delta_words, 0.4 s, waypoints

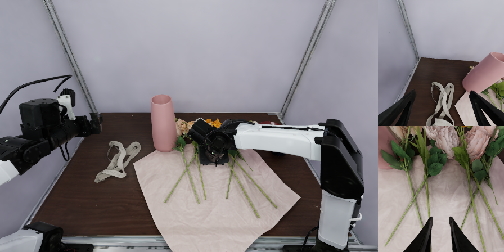R 87 551 455, -2 89 46, 100 -1 7, 31. L -351 379 489, 2 34 94, 100 -9 1, 94. Camera 667, 0 64 77, 100 -1 0

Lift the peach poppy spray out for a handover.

R left 16 down 16 near 6 tipnear 5 ccw 2 close 1
